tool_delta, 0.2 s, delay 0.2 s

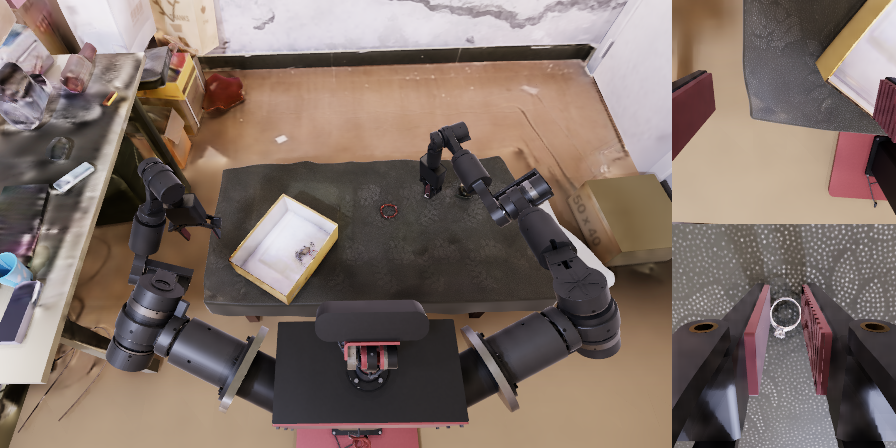R 334 1296 838, 14 98 11, 59 1 -81, 18. L -433 1082 548, 2 100 2, 100 -2 5, 86. Camera 1327, -2 88 48, 100 2 0

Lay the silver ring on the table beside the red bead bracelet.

R501500492500500500496 L500500500
